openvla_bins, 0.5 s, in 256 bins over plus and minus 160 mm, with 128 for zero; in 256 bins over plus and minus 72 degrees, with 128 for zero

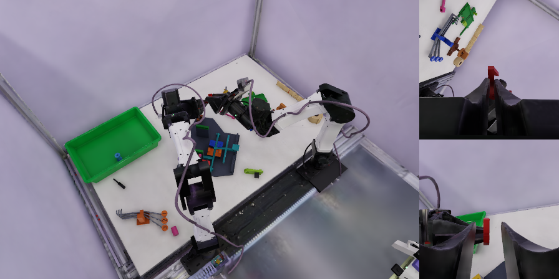R 10 -167 1017, -69 -69 21, 60 -37 71, 35. L -26 -144 1038, 35 -38 86, -19 -93 -33, 8. Camera 1055, 0 -55 -83

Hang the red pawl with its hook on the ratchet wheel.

128 130 127 128 128 128 104 128 128 129 128 128 128 0
